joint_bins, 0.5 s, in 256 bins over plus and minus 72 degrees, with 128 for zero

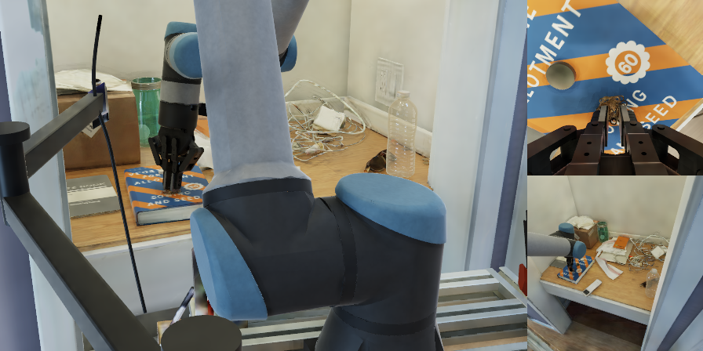R joints -183 -59 97 -121 -81 50, 602 144 59, -13 16 -98, -80 -60 0, 10. Camera -536 307 501, 89 -28 -36, -29 -96 0

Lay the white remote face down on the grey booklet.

128 128 129 127 128 128 141
